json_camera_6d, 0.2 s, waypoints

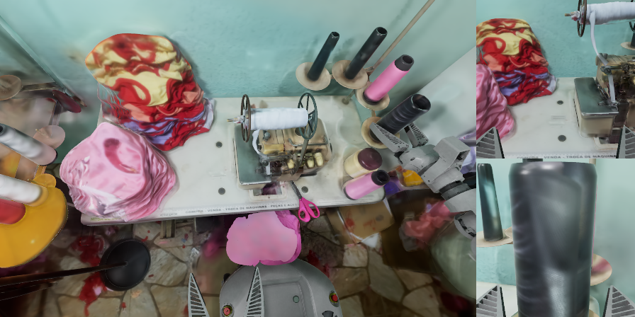R 481 -112 712, -27 -77 58, 96 -21 17, 104. L -27 237 448, -10 -70 71, 99 -3 12, 119. Camera 771, 8 -38 -92
{"right": {"position": [0.481, -0.112, 0.712], "rotation": [0.014, -0.606, -0.795, 0.963, -0.205, 0.174], "gripper": 0.104}, "left": {"position": [-0.027, 0.237, 0.448], "rotation": [0.059, -0.716, -0.696, 0.993, -0.031, 0.115], "gripper": 0.119}}

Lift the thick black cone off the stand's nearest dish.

{"right": {"position": [0.480, -0.112, 0.712], "rotation": [0.007, -0.603, -0.798, 0.962, -0.214, 0.170], "gripper": 0.064}, "left": {"position": [-0.027, 0.237, 0.448], "rotation": [0.059, -0.716, -0.696, 0.993, -0.031, 0.115], "gripper": 0.119}}
